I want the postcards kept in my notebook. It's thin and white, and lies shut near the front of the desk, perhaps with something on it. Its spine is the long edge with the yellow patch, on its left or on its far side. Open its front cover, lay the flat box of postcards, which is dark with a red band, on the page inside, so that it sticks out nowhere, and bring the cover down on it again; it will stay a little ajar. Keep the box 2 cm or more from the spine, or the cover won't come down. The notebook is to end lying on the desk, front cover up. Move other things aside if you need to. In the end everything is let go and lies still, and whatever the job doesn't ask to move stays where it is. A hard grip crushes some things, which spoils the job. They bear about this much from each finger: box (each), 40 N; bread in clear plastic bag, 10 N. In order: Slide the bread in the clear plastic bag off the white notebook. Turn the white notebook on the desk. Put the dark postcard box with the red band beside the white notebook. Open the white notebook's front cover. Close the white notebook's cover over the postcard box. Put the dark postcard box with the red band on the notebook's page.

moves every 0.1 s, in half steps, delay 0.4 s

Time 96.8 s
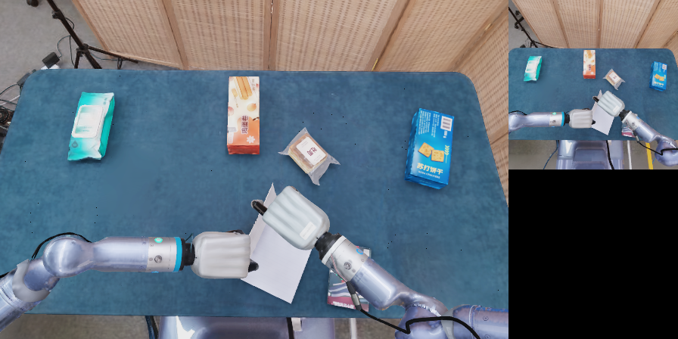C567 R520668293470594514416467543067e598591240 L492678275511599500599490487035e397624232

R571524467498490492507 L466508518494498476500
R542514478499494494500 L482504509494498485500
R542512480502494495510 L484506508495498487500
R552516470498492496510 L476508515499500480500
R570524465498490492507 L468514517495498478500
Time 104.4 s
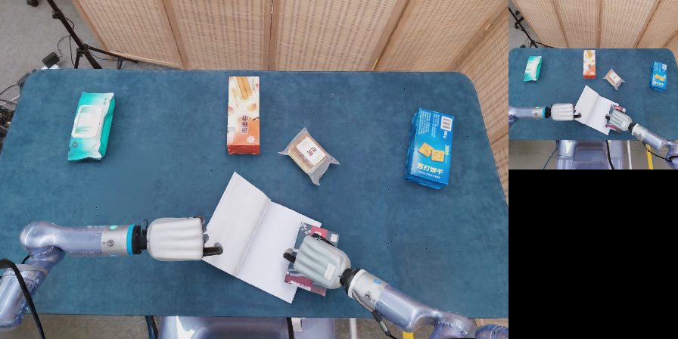C567 R537698277503600501406503534095e602599235 L480682281540592496591460489034e405634230

R470514511499506503490
R480516509
R488516507
R493516504
R493514504
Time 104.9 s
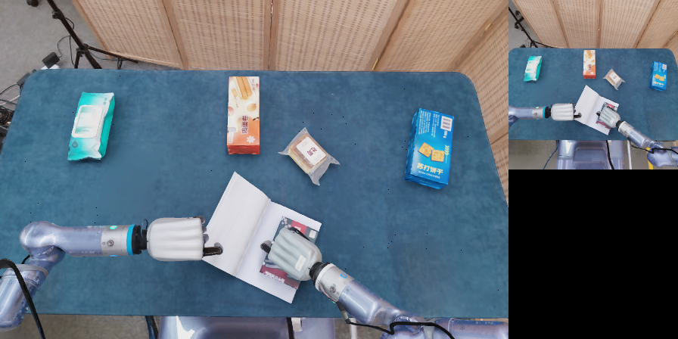C567 R526702280501600500409501541095e598607239 L480682281540592496591460489034e405634230

R492512502
R496508500
R497508499
R498512501
R499512498
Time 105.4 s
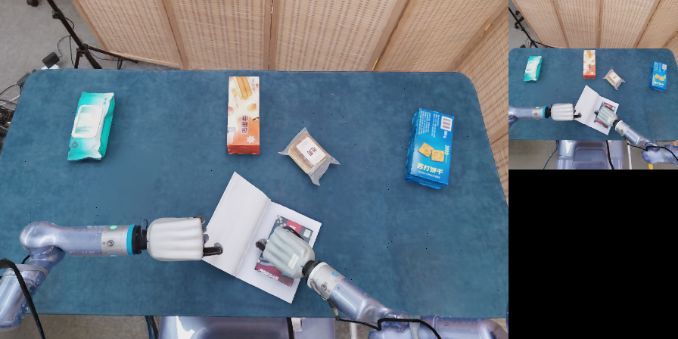C567 R524706282501600500409501542095e595611239 L480682281540592496591460489034e405634230

R501506497
hold
hold
hold
R500502500498502501514
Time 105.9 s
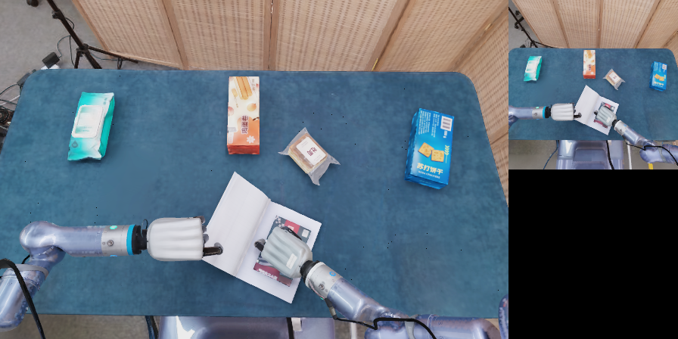C567 R523707282501600500409501541095e594613240 L480682281540592496591460489034e405634230

R500502500500502500513
R500502500500500500512
hold
hold
hold
R503482501
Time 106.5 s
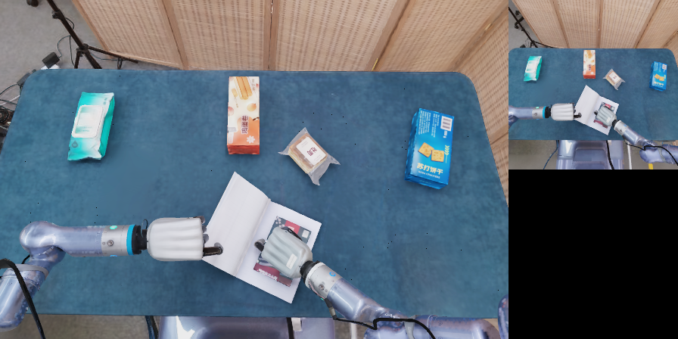C567 R523707282500600500409500542097e594613239 L480682281540592496591460489034e405634230

R501464502
R523432492
R549412481
R569436484502502504500
R571466485503500505500
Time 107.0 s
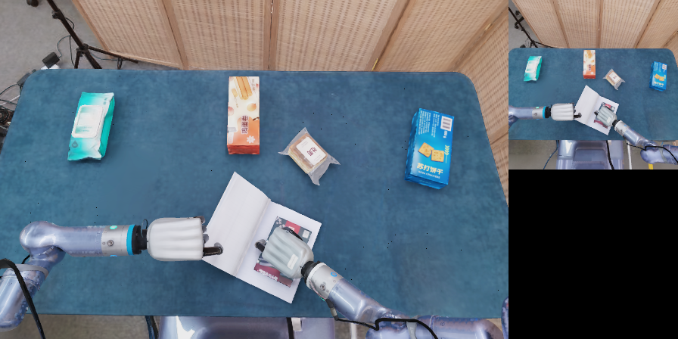C567 R524705281501600499409501542097e597609238 L480682281540592496591460489034e405634230

R573482484505498504500
R550488492505498502500
R550490492505498502500
R559488487505498504500
R572490487506498503500
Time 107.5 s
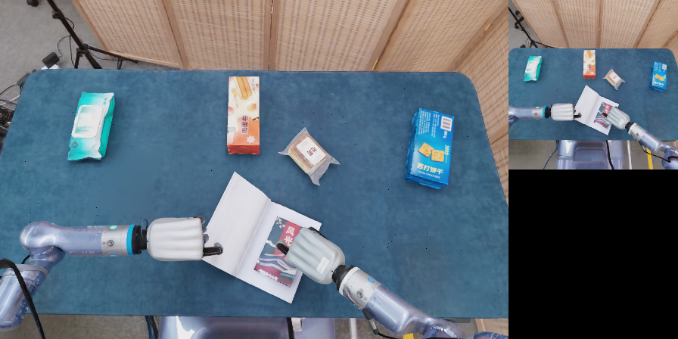C567 R538691277495600500410496543097e606596231 L480682281540592496591460489034e405634230

R549492490
R539492493504498503500
R535492493
R536496492503498501500
R528496494502498504500
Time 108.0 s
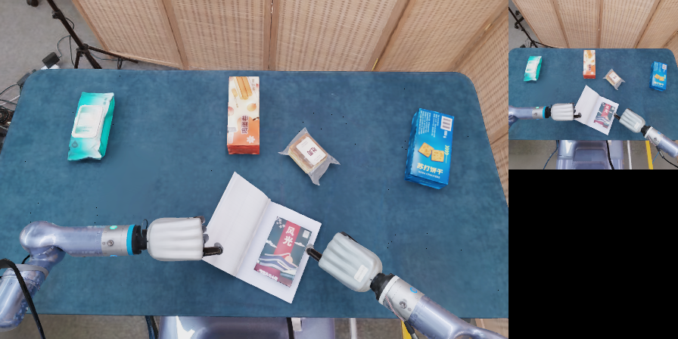C567 R552689275492600503410492542097e610591224 L480682281540592496591460489034e405634230

R524496494
R518496495
R513498495
R512498496501500502500
R512498496
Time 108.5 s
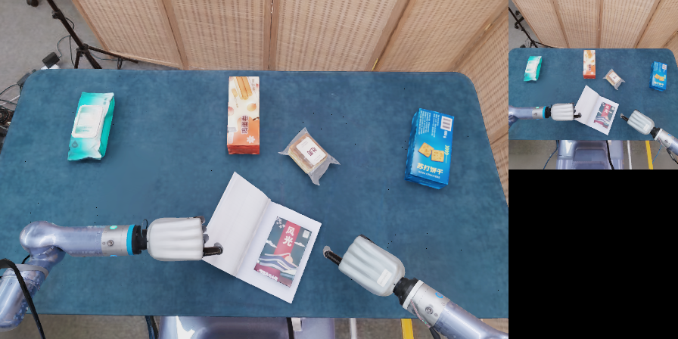C567 R560687273489599504410488541097e610589222 L480682281540592496591460489034e405634230

R512500496
R512500496
R507500496
hold
hold
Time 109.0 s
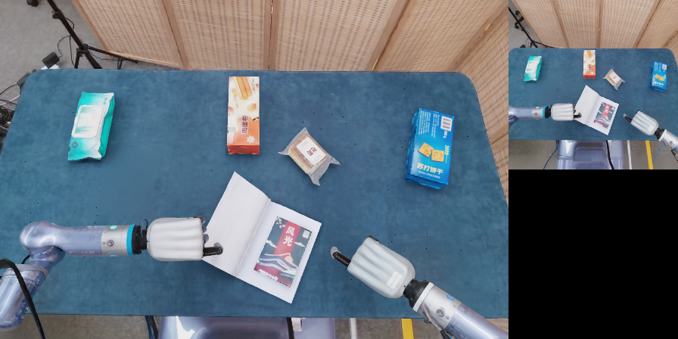C567 R563686273488599505410487541097e611589221 L480682281540592496591460489034e405634230

hold
L515492481501500515500
L530484464502500530500
L546480462507500539500
L553484472508498541500
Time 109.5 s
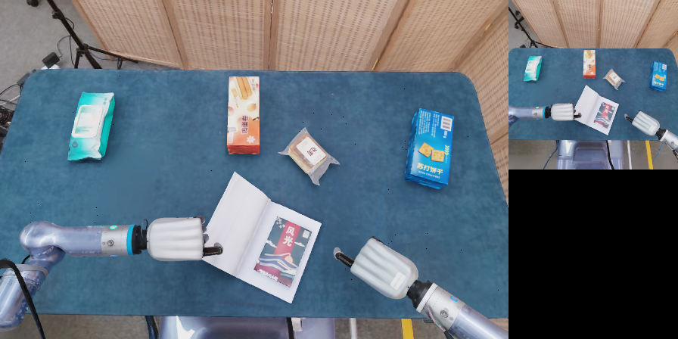C567 R564686272488599505410487541097e611589221 L480682281540592496591460489034e404633230

L534490487509500522500
L535496488509502522500
L548502479504500534500
L566500474512504539500
L557508484513504538500
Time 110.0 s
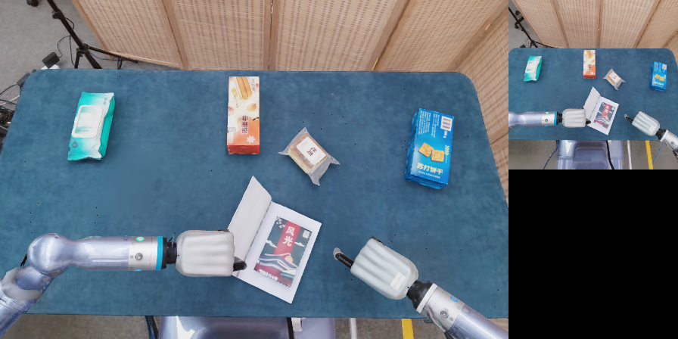C567 R564686272488599505410487541097e611589221 L491678273515599498598485489034e398623231

L537502494514508522500
L530504498515510519500
L525512491505502518500
L546516489514510527500
L553530481511508533500
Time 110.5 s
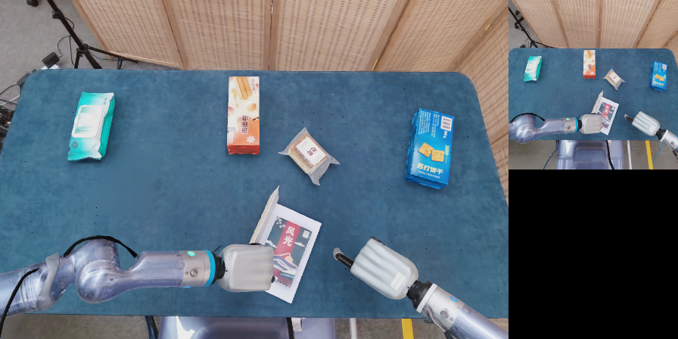C567 R564686272488599505410487541097e611589221 L503679268487599500599513490034e406604250

L557536479509508534500
L545544478506504528506
L542548480505504522506
L528550485503502514507
L519548485500502509506
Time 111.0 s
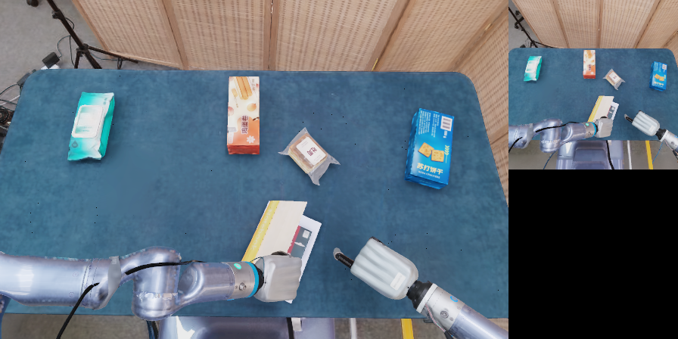C567 R564686272488599505410487541098e611589221 L512686264463593503593537491034e427601260

L509544491500502504510
L505540493500500500509
L517524489500500500511
L527512483500500500509
L539498479500502500512
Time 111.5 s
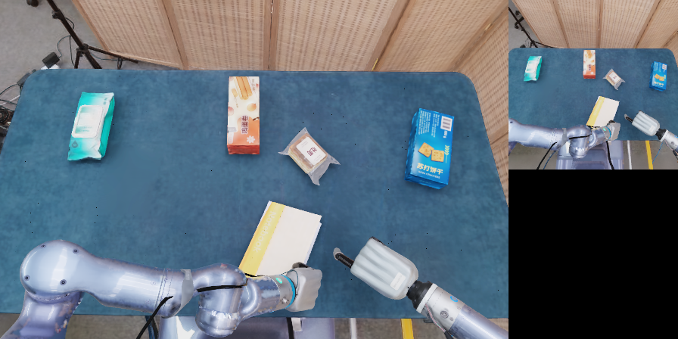C567 R564686272488599505410487541098e611589221 L519697261453588505588547490038e445607261

L538492482500502500509
L528462485500500500511
L519434488500500500509
L485414510499500485507
L453410527498500470505
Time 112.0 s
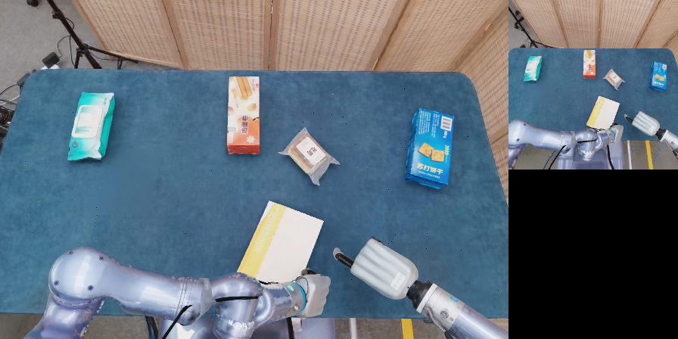C567 R564686272488599505410487541098e611589221 L525700258453588506588547490050e448609260

L434436546498498474513e362458505
L439458548498496479513e390456493
L448470543496496484508
L466482529497498490500
L472486524498496492515
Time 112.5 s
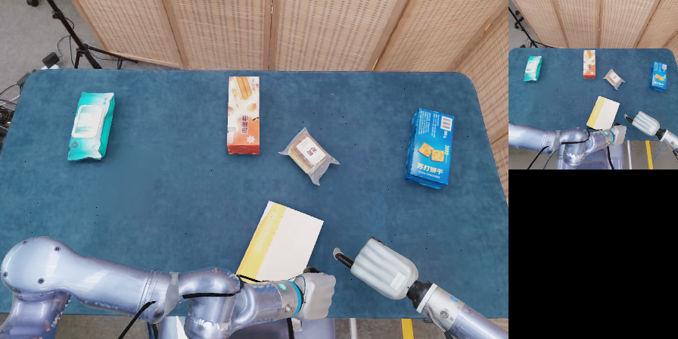C567 R564686272488599505410487541098e611589221 L521681260467594505593533488061e437601261

L471490522498498492515
L471492522498498492509
L478492518496496493500
L482494514495496496500
L485496510496496497500
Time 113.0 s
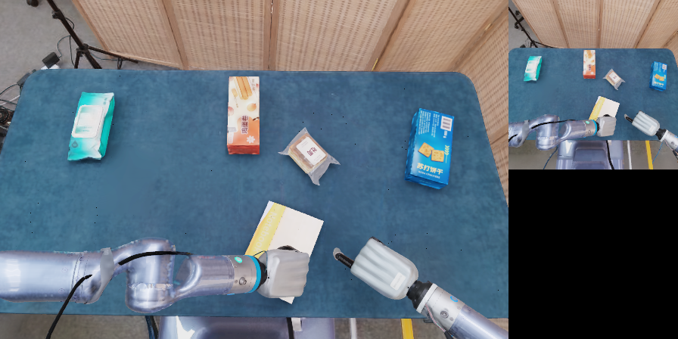C567 R564686272488599505410487541098e611589221 L511676268476597504596524488076e421593259

L487496509498498496500
L487498509
L488498507496498497500
L488498507
L493500504
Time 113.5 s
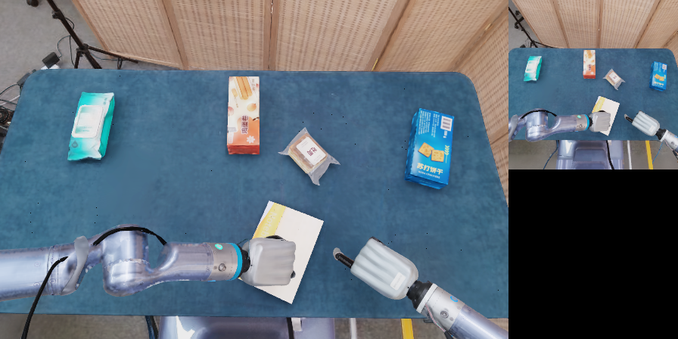C567 R564686272488599505410487541098e611589221 L507674272481598504597520488076e414592257

hold
hold
hold
hold
hold
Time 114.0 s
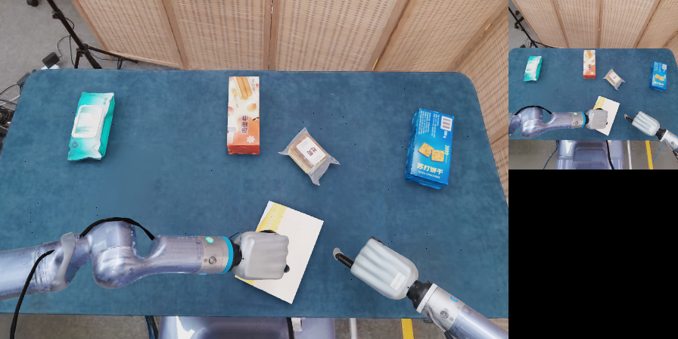C567 R564686272488599505410487541098e611589221 L505674273482598503598518489076e411594255

hold
hold
hold
hold
hold
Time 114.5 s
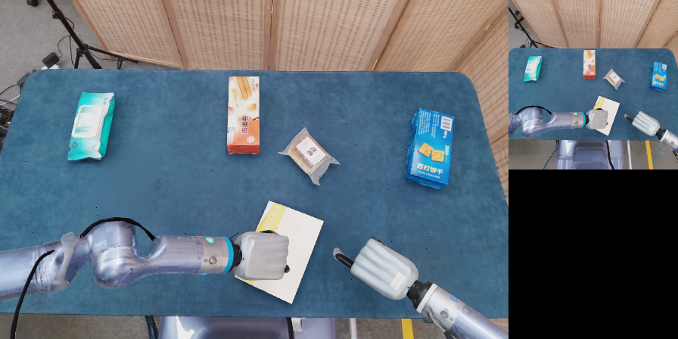C567 R564686272488599505410487541098e611589221 L505674273482598502598518489076e411595255

hold
hold
hold
hold
hold
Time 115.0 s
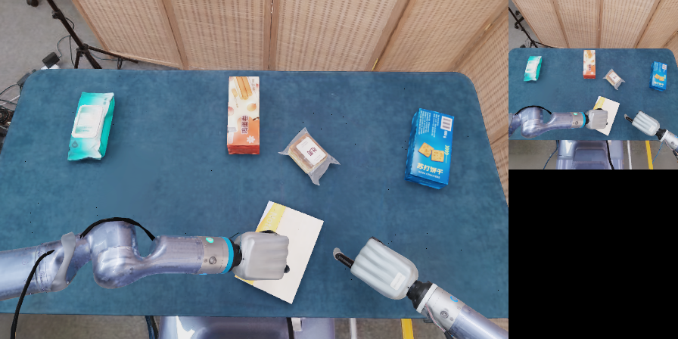C567 R564686272488599505410487541098e611589221 L505674273482598502598518489077e411595255

done
